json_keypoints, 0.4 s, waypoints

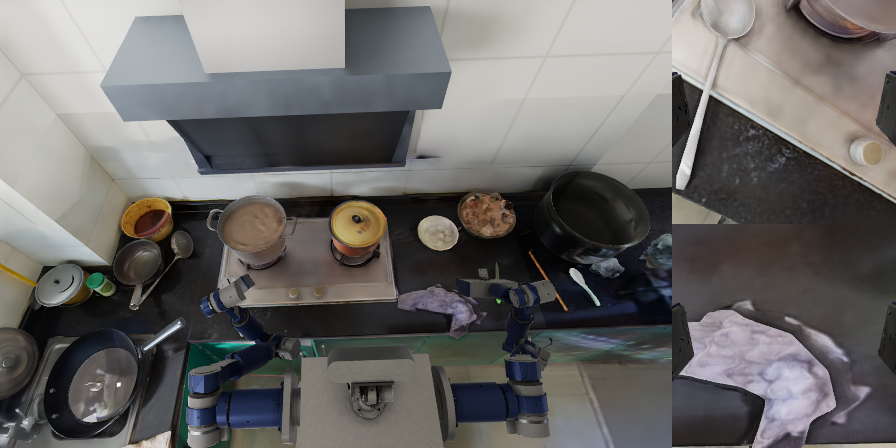R 390 -401 190, 51 1 -86, -2 -100 -3, 86. L 392 399 190, 50 3 -86, 50 -83 26, 86. Camera -86 47 1338, 54 1 -84, -2 -100 -3
{"right": {"points": [328.7, -403.0, 293.5, 390.9, -348.4, 191.7, 388.5, -454.3, 188.6]}, "left": {"points": [331.4, 396.0, 293.6, 418.2, 355.6, 203.9, 365.4, 443.2, 176.0]}}

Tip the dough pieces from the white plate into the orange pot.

{"right": {"points": [328.8, -403.6, 293.2, 390.9, -349.1, 191.4, 388.4, -455.0, 188.2]}, "left": {"points": [369.3, 359.1, 298.7, 450.9, 308.6, 209.3, 412.4, 403.8, 183.2]}}
